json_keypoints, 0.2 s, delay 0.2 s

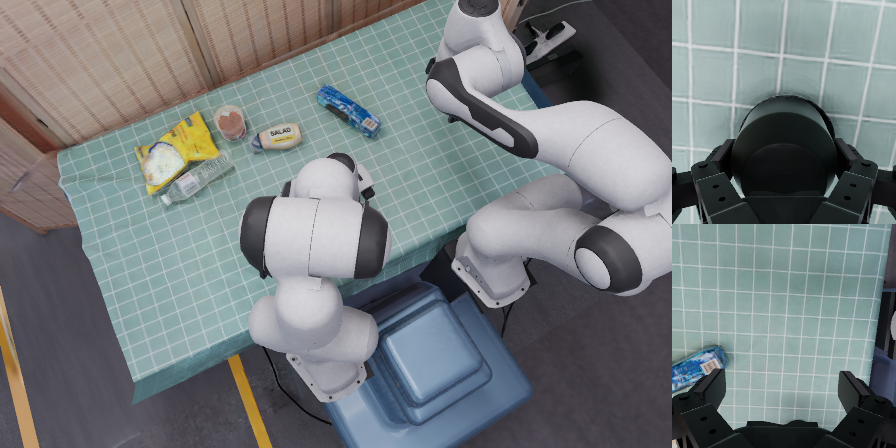R 322 -256 309, -2 0 -100, -100 2 2, 85. L 278 43 43, 1 -1 -100, -100 -5 -1, 70. Camera -103 253 1368, 26 -14 -96, -47 -88 0
{"right": {"points": [324.3, -256.4, 428.6, 374.2, -257.5, 307.6, 269.4, -254.9, 309.7]}, "left": {"points": [276.9, 43.9, 162.7, 233.1, 41.2, 42.2, 323.2, 45.2, 43.1]}}

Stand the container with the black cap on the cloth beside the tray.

{"left": {"points": [299.5, 49.1, 163.2, 273.9, 48.4, 43.4, 323.9, 50.1, 43.1]}}
